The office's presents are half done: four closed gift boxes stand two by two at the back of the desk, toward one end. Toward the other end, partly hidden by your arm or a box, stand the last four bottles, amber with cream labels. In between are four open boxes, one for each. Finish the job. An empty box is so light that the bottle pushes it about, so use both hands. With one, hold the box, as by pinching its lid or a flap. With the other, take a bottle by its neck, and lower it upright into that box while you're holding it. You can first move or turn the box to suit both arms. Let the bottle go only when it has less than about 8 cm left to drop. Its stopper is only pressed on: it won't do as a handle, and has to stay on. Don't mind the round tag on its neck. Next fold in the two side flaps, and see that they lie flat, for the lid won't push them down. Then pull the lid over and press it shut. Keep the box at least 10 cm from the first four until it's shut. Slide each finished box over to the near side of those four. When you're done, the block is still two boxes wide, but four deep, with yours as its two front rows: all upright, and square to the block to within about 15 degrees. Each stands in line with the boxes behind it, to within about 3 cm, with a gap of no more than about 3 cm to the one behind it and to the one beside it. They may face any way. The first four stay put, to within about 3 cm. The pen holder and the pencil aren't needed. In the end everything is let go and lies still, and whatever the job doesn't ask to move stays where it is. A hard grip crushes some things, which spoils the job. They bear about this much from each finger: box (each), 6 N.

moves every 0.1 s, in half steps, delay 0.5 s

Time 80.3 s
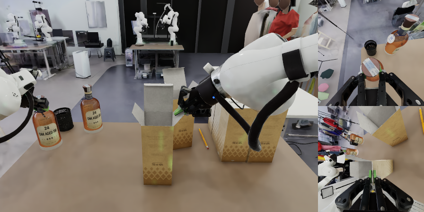C526 R515579399439570537574567497003e620506287 L374599449504571570600500494034e380506305

R502504498501500520497 L536430482
R502504498501500516497 L565418463500502500490
R500502498502500510497 L578418453
L591418449498500500490
L591416449496500501490
L589418449
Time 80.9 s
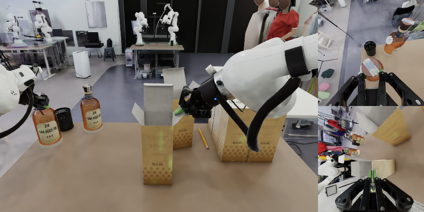C526 R515579400434565537569572497003e623507289 L377594449504571570600500494034e382506301

L589418451498500500490
L589418451
L587418452498502500490
L587416452
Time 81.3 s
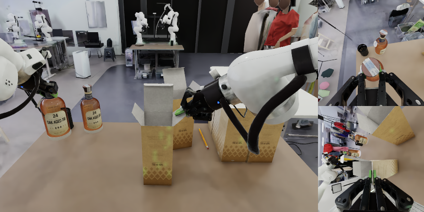C526 R515579399430561537565576498003e628509292 L394578439506572569600500492034e388506284

L590418453498500500490
L594418453498500500490
L591418451496500501490
L589416451
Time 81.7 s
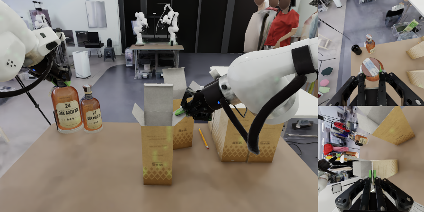C526 R515579399430561537565576498003e628509292 L414561429507574567600500491034e393509270

L592416453498502498490
L594420453
L592426453498502500490
L598440452
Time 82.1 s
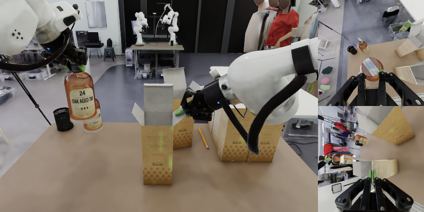C526 R515579399430561537565576498003e628509292 L433545419507575566599500489034e395512263

L600450452498500500490
L602470464
L606482477498498500490
L611496500
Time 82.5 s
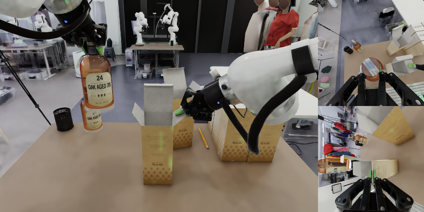C526 R515579399430561537565576498003e628509292 L453529408509576564599499488034e397513262

L613498512498500500490
L588510520
L566520520
L533532515
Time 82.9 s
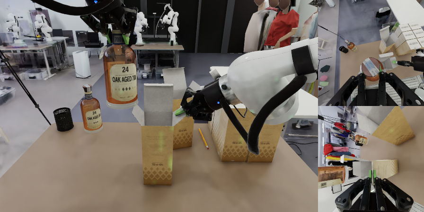C526 R515579399430561537565576498003e628509292 L475521398509577563599499487034e401511266

L516538514
L500532512
L499520508
hold
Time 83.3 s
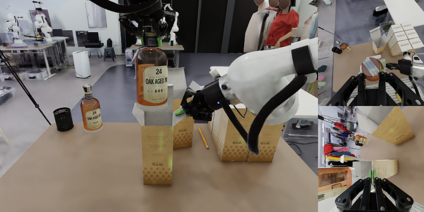C526 R515579399430561537565576498003e628509292 L496524400509579561599499486034e407508278

L498494500
L500492502
L500494502
L500494502
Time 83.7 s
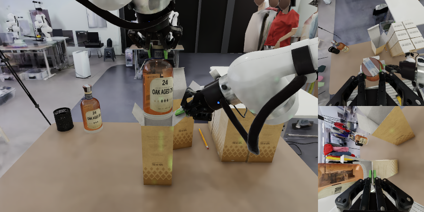C526 R515579399430561537565576498003e628509292 L499533403509579561599499486034e408508280

L500494502
L498494500
L498496500
hold
hold
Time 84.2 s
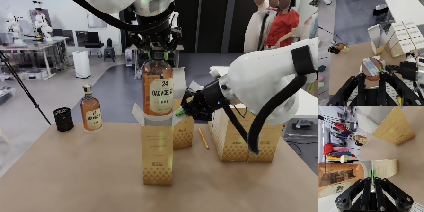C526 R515579399430561537565576498003e628509292 L499533403509578561599499486034e408508280

hold
L502506500
L502512502
L503516504502502500490
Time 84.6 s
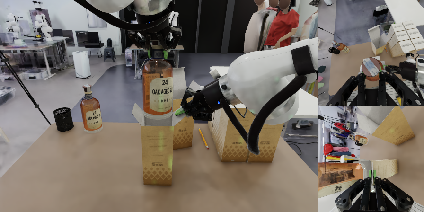C526 R515579399430561537565576498003e628509292 L499532403509578562599499487034e409508280

L503514506
L501512504
L499510504
L501510506
L501510506
L501512506
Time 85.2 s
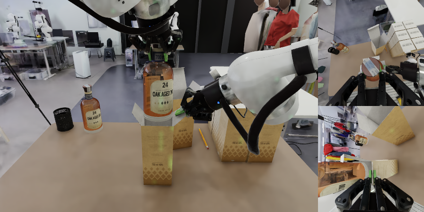C526 R515579399430561537565576498003e628509292 L499535403509578562599499486034e409508279

L501512508
L501512508
L503512504
L500514502
